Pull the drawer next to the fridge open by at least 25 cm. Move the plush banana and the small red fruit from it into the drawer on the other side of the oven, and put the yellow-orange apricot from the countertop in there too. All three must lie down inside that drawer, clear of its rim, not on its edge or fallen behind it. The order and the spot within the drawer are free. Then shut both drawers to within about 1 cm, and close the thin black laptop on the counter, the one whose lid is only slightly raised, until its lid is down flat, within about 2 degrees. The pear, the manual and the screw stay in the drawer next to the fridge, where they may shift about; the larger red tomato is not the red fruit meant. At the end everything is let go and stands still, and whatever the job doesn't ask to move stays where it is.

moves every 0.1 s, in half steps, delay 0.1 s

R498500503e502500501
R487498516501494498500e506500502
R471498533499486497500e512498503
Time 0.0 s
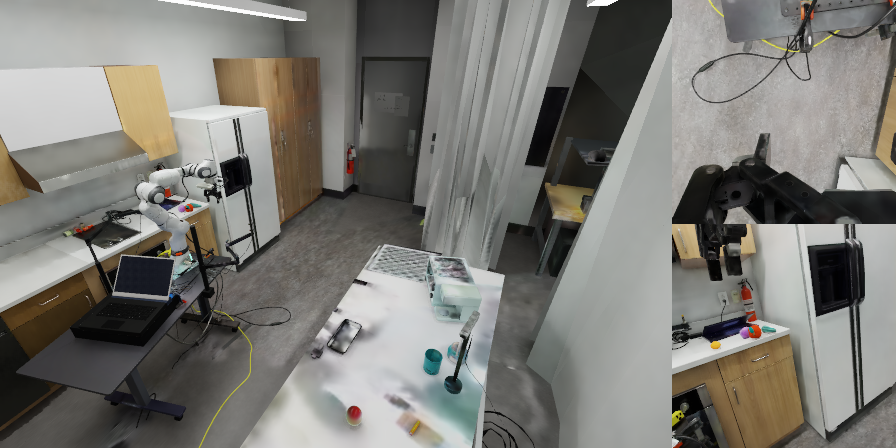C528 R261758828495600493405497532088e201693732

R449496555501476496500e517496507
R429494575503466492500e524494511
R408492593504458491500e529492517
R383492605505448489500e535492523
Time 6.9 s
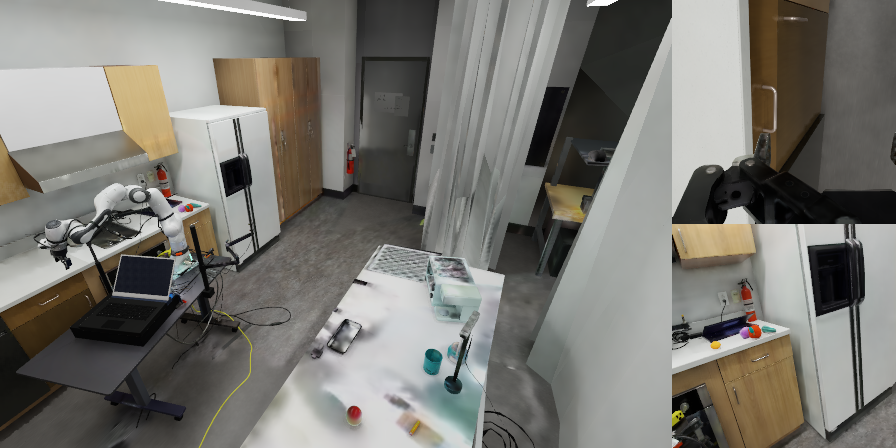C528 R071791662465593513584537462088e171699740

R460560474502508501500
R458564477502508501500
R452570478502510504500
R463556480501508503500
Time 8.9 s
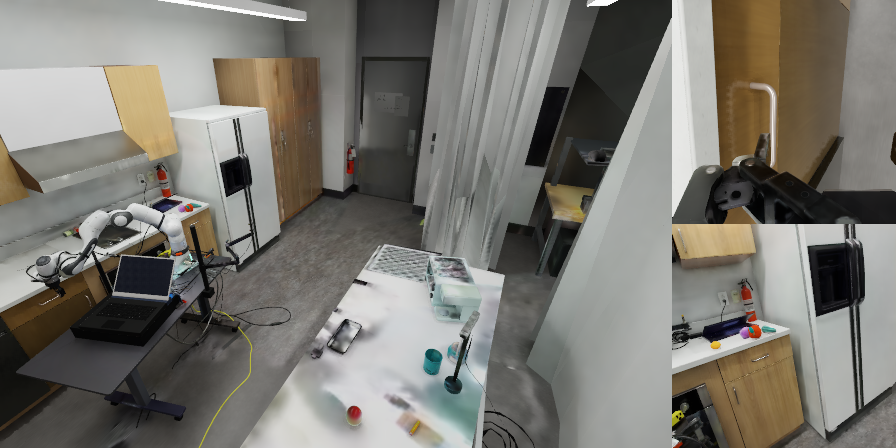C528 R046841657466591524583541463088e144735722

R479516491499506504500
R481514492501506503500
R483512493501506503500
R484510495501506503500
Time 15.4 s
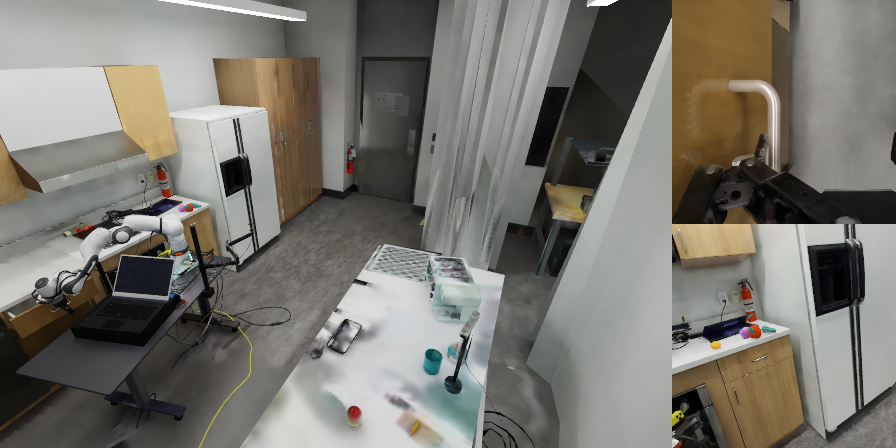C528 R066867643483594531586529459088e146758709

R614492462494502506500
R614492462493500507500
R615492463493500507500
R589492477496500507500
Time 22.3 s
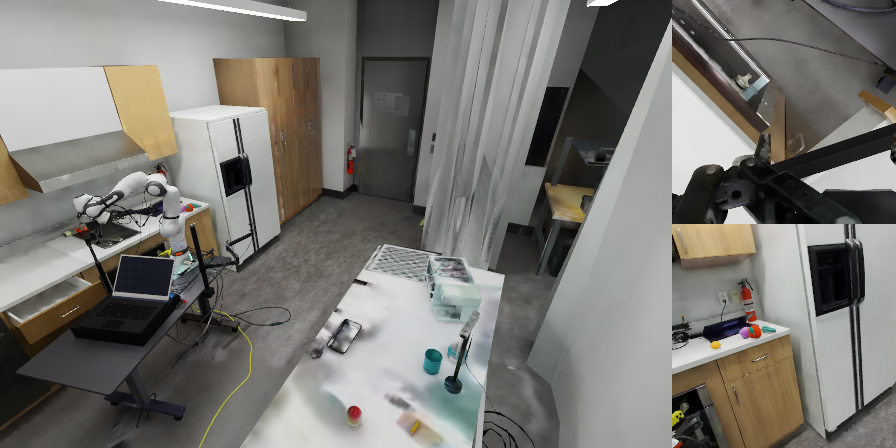C528 R092784728502600501537500407088e203688756

R526506584499532504500
R528506595499538504500
R525506579499532504500
R526506580501534506500
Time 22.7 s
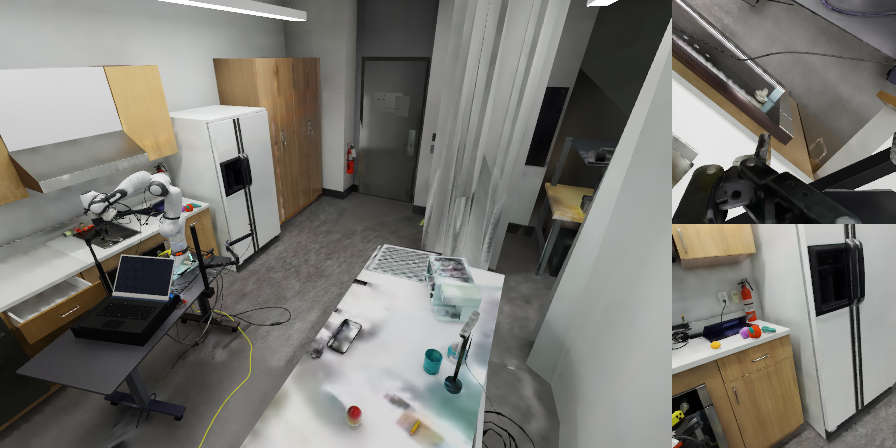C528 R094784740502600500525499403088e208688757

R527508583502538504500
R530510592502542504500
R524510573502534504500
R524512576502534504500
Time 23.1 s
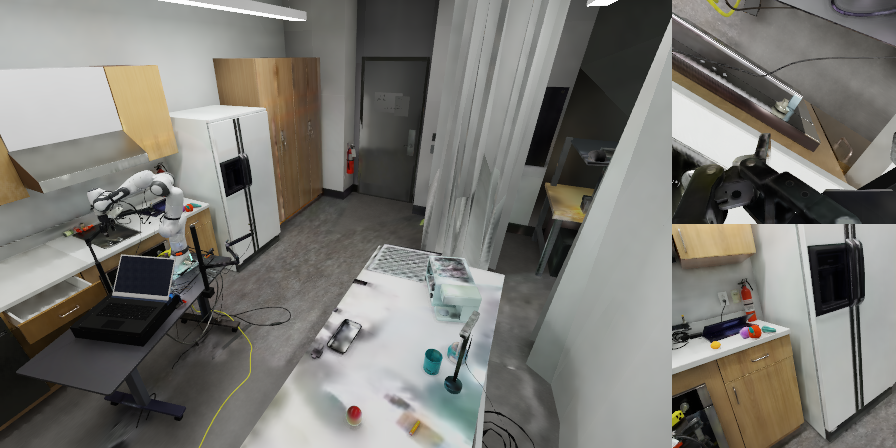C528 R097784751502600499511499401088e212688758

R526512580502538504500
R527514590505540503500
R530514599505544503500
R533516603505544503500
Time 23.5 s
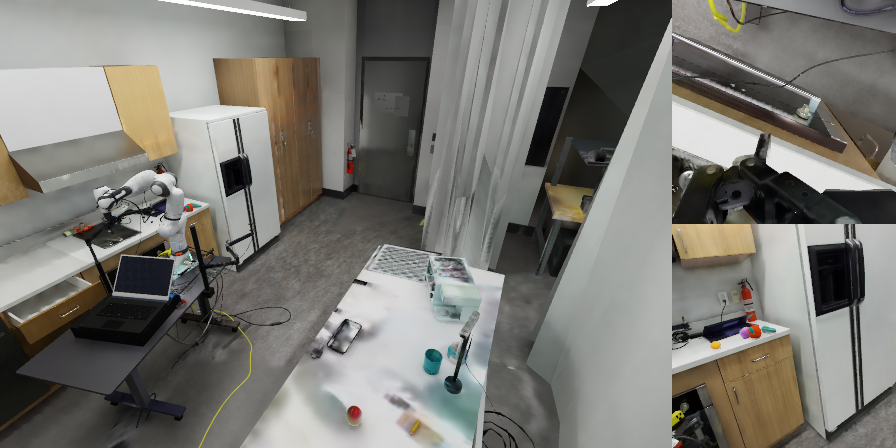C528 R100785762502600498496498400088e214688758

R532516600507544504500
R534518601507544504500
R534518601508546503500
R533518596508544503500
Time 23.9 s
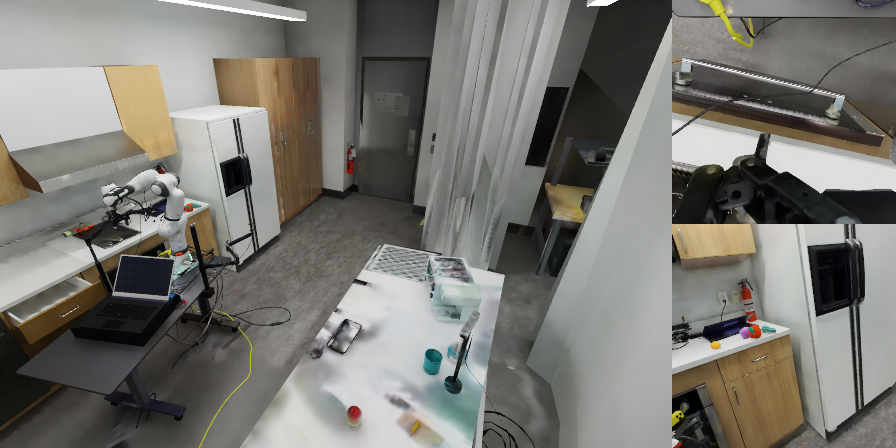C528 R104786776502600496477497403088e216688758

R534520597509544504500
R536522598509544504500
R536522591509542504500
R539524593508544503500
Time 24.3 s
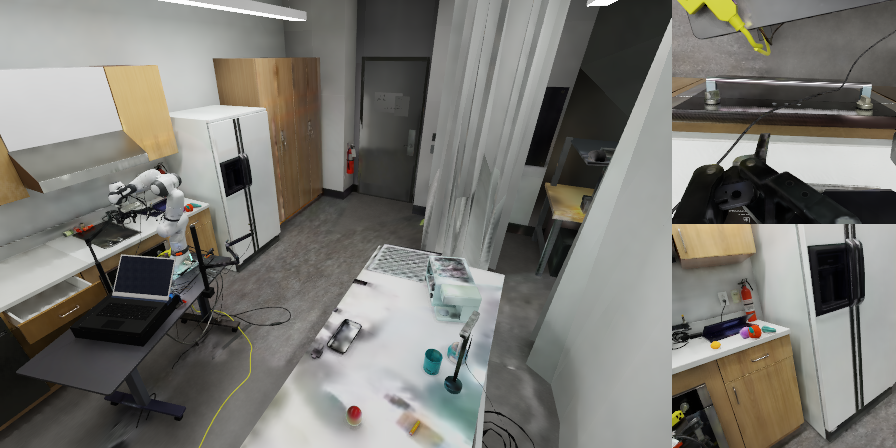C528 R108787789502600497459498409088e217688758

R541524594508546503500
R538524587508542503500
R541524590508544503500
R544526589508544503500
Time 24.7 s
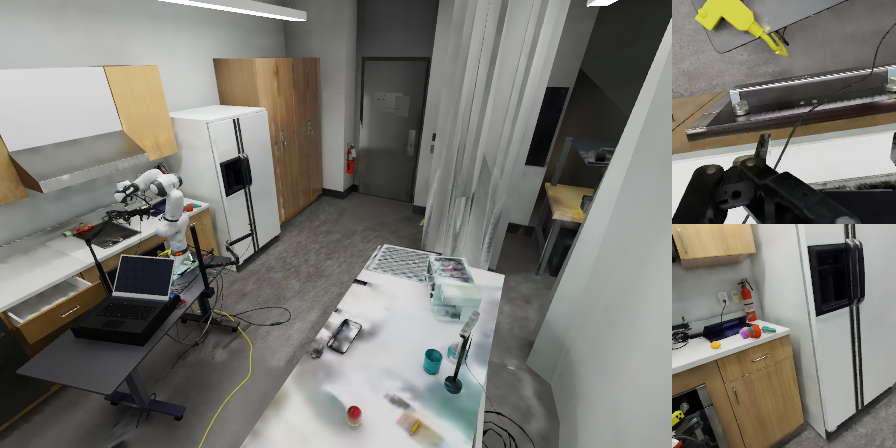C528 R113789801502600496442498419088e218688758

R541526582509542501500
R545528585509544501500
R545530587509544501500
R543532581509542501500
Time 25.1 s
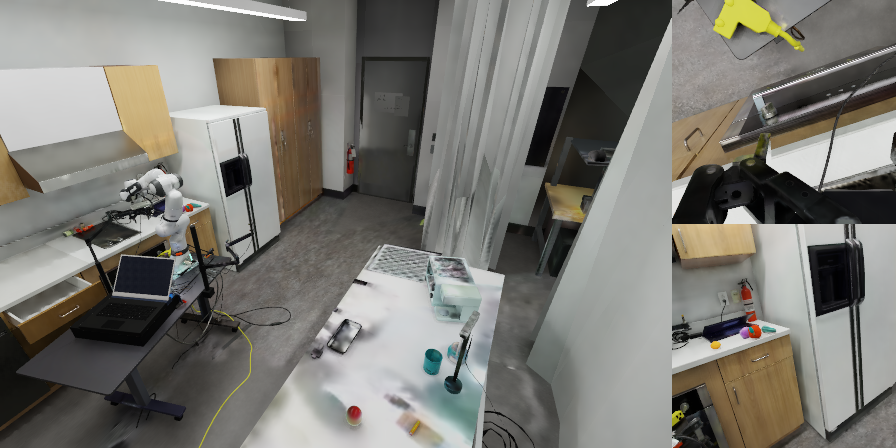C528 R119791813501600496428498431088e218688758

R545534585507542500500
R546538586506542502500
R545538587506542502500
R547540589506542502500
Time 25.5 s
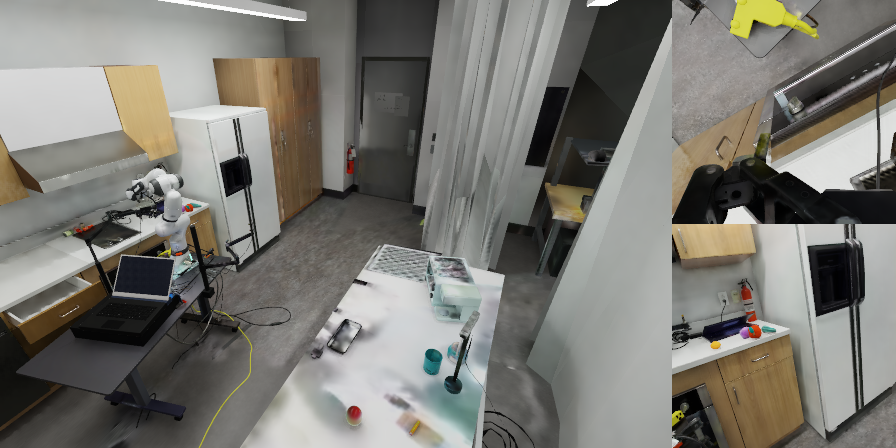C528 R126793824499600497416498445088e217688759

R549540590506542502500
R549542592506540502500
R538536570506532502500
R538536570505530503500
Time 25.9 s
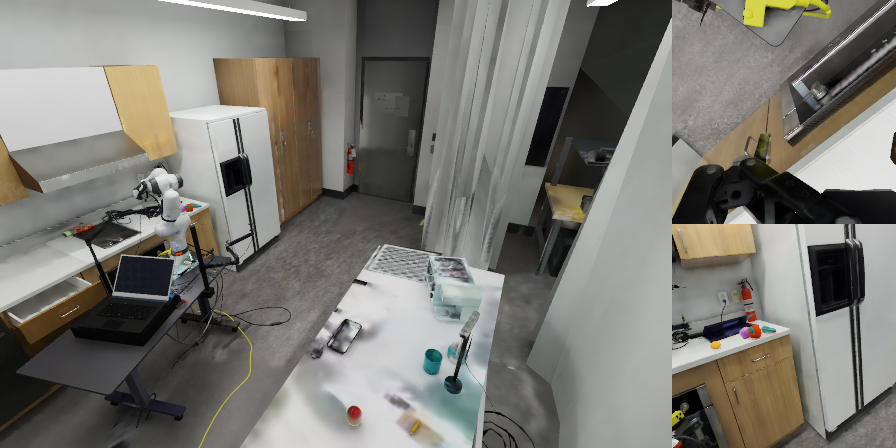C528 R132797836497600497408496461088e216688761

R540538574505532503500
R546540583504534505500
R537536567502528504500
R536536569501528506500
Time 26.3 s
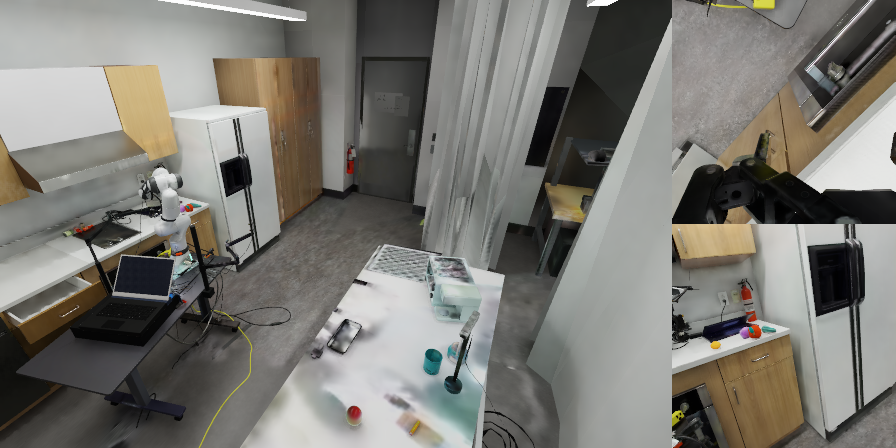C528 R139800846494600498404494473088e214688763

R534536572502528508500
R540536584503530509500
R534532572503524507500
R535534574502522508500
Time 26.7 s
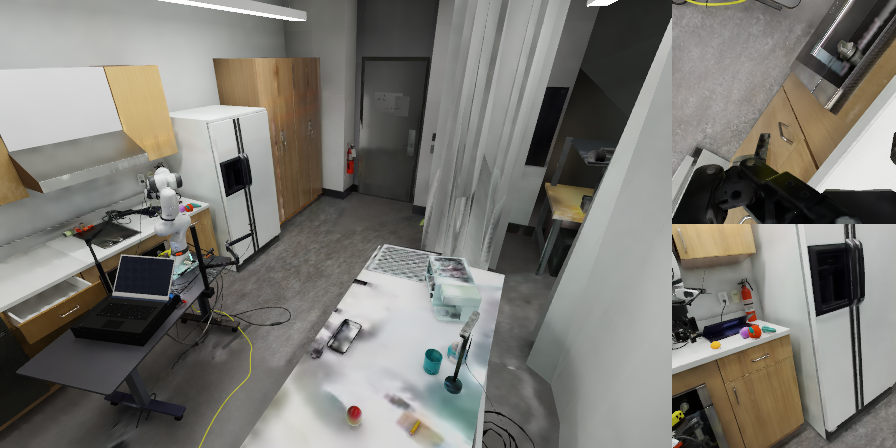C528 R144804855490599498402490486088e212688766

R535534578501522510500
R543538588502522511500
R537534575502518508500
R540536577502518508500
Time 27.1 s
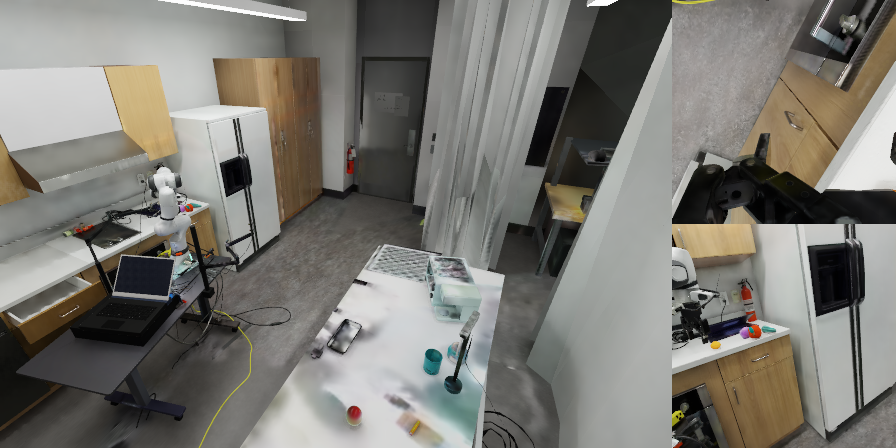C528 R150807864484599499401484496088e209688771

R540538581503518509500
R546540590502520511500
R541536575503516507500
R544538579503516507500
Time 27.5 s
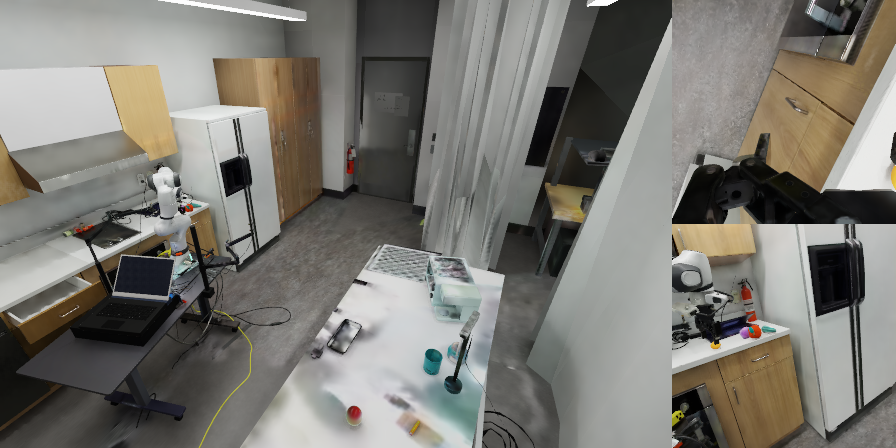C528 R155810874477597500403477505088e206689776

R544540582503516509500
R550542591504518512500
R548538577503516507500
R551542579504516505500
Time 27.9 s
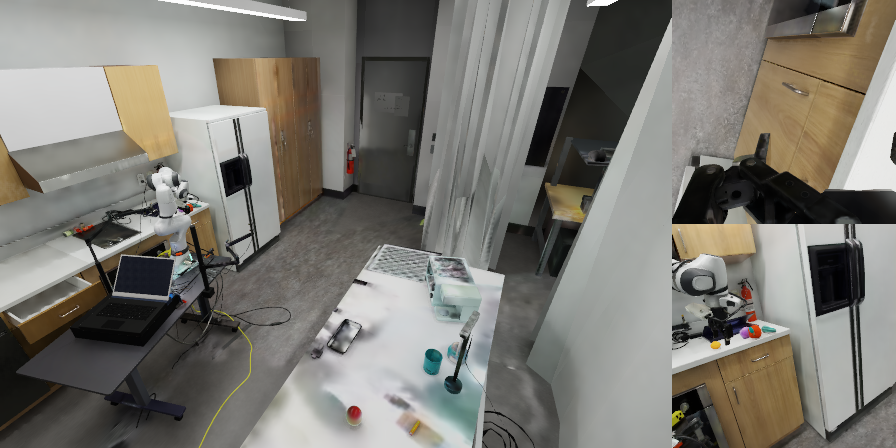C528 R160813883469595502406469513088e201691782

R550542581503516507500
R554544588502518508500
R550540574501514506500
R553542573498516506500
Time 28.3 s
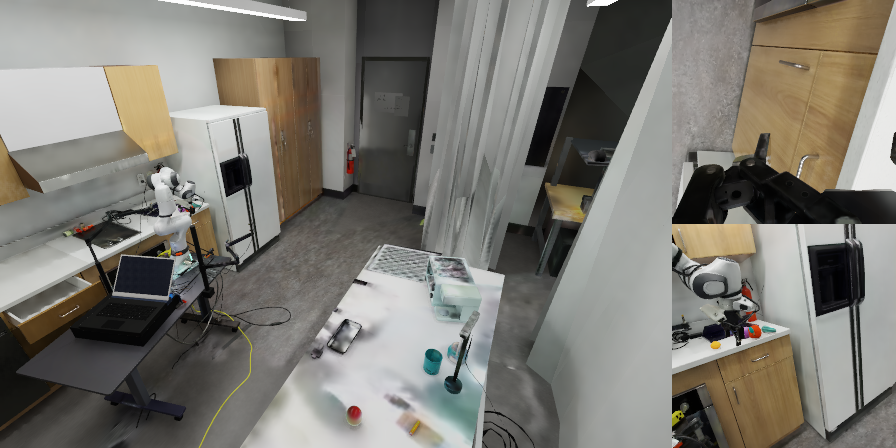C528 R165817893464593506409463519088e197693790

R553542576499516509500
R558544583497518512500
R550540569497514508500
R546548571497514508500
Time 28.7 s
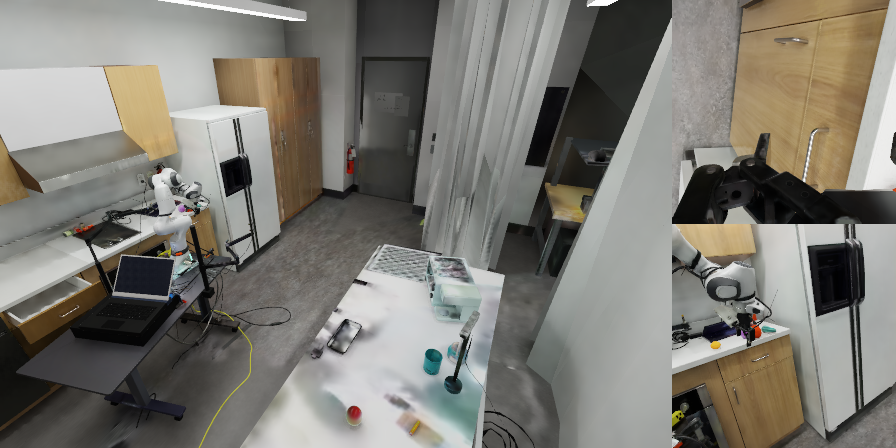C528 R171821903458590509414457526088e193697798

R540554574497514508500
R538562580498516511500
R536556565497514508500
R525570560497512505500
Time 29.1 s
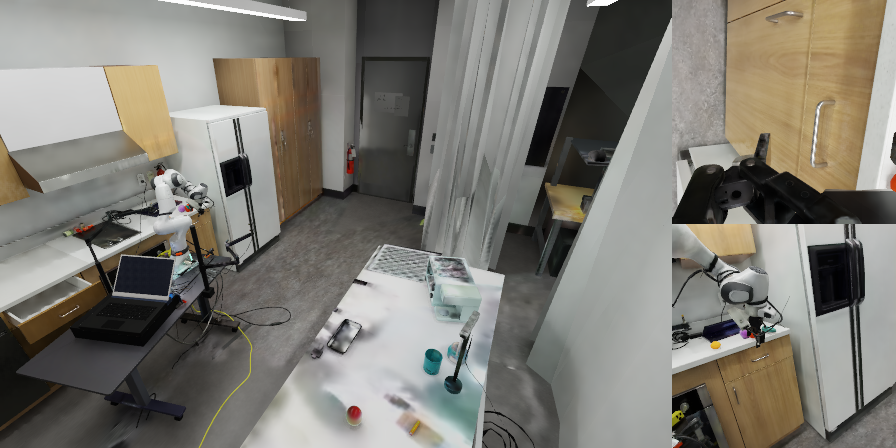C528 R176825913453588512418452532088e192703807

R513578557497510505500
R504582555498510503500
R504578548498508503500
R504572538497506501500
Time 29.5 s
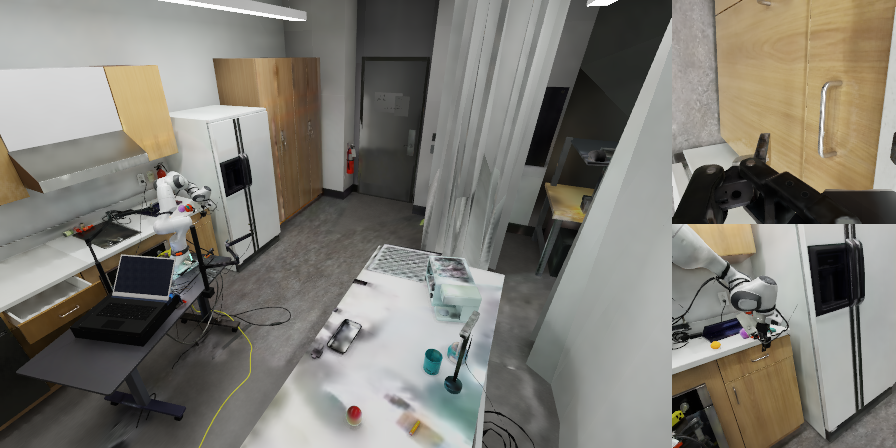C528 R176833920450586514422449536088e190710815

R503562531
R503554524
R504546519
R506540516
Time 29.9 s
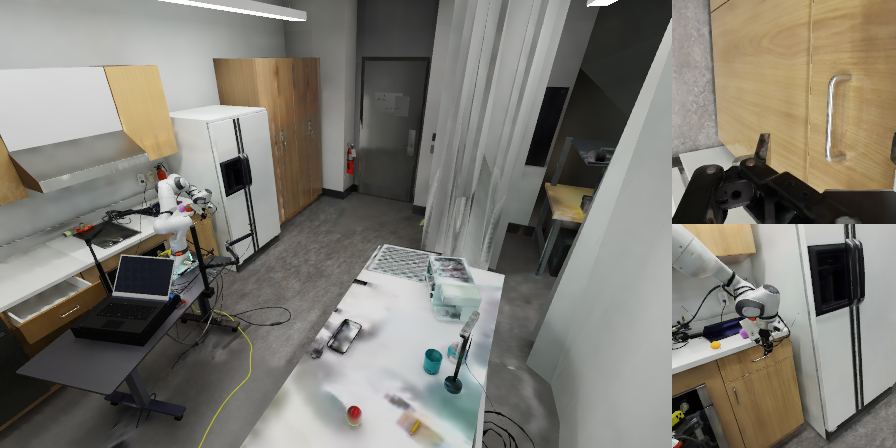C528 R174840924450585513423448537088e188716820

R510536514
R511534512
R513534513
R513536513
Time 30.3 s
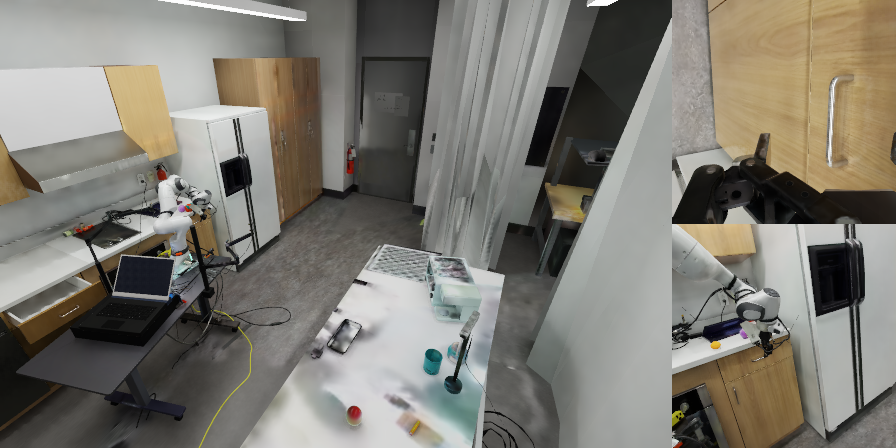C528 R172843925449585513423448537088e187718822

R515532510
R518528509501506498500
R521522509501506498500
R522520507501506496500
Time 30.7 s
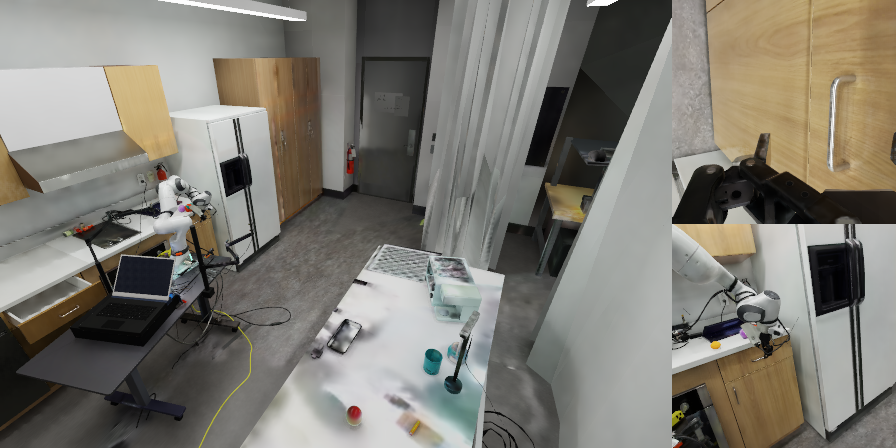C528 R171845925449585513423448537088e187720823

R523518505501506496500
R520518506501504496500
R518516505501504496500
R514512504
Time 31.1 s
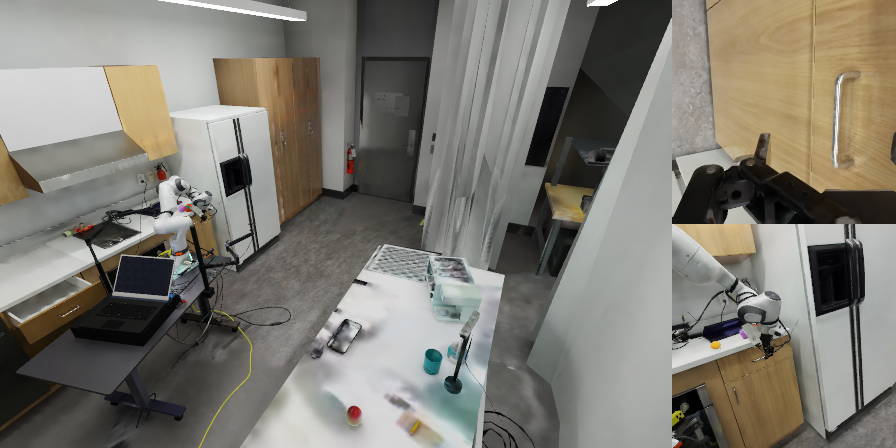C528 R172846926449585514423448537088e187720824

R508506503
hold
hold
hold
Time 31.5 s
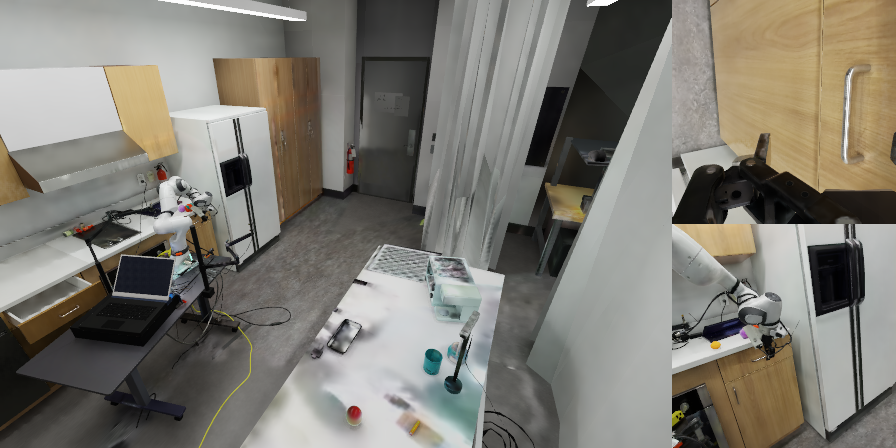C528 R174848927450585514423449538088e188721825

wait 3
R487524501
R477548506
R467568510
R467574514
R472570517
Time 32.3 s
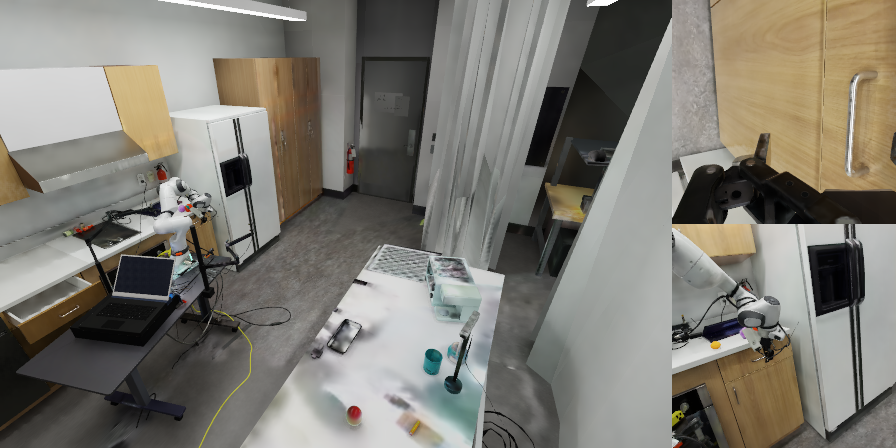C528 R170853926451586514422450538088e187724826

R481550518
R485536519
R487528520
R488524518
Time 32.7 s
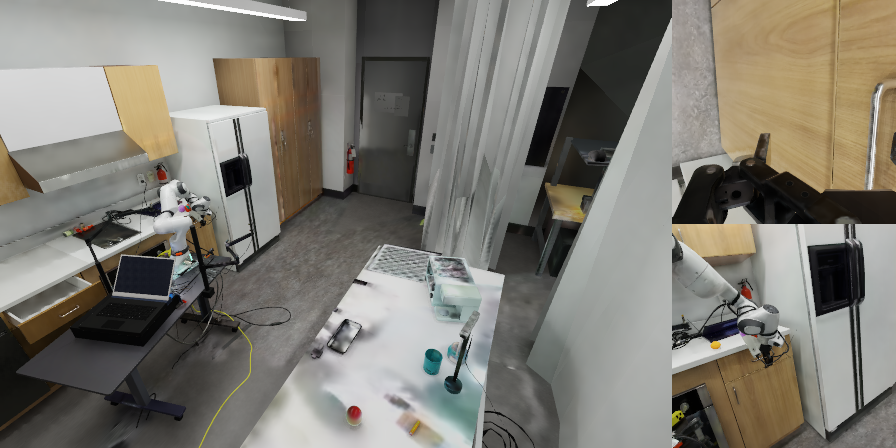C528 R167861927451586513422450539088e185730829

R487520516
R488520514
R490518512
R490518512
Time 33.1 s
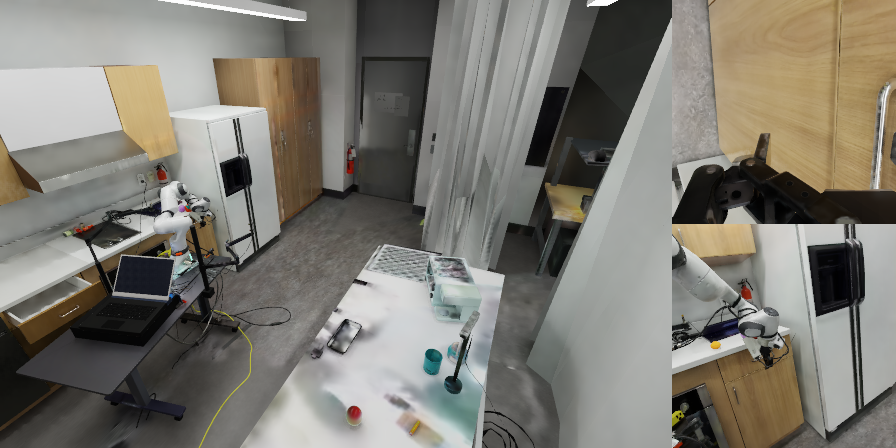C528 R165864928451586513422450539088e184732831

R490518512
R492516512
R495510511
R496506509
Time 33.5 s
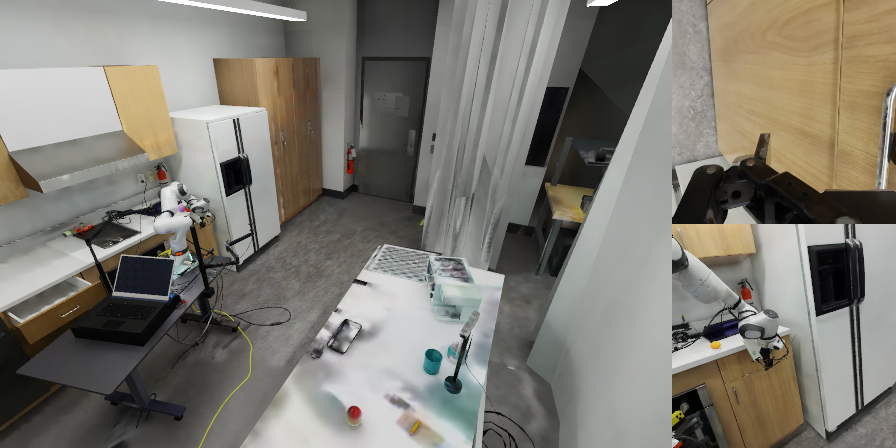C528 R164866929451586513422450538088e184734832

R499502509
R498500506
R498500506
R499502504
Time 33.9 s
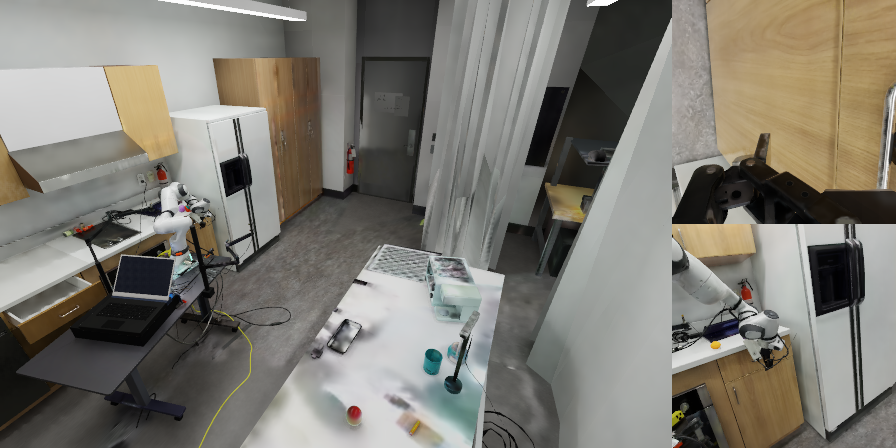C528 R164867930451586514423450538088e184735832

hold
hold
hold
hold
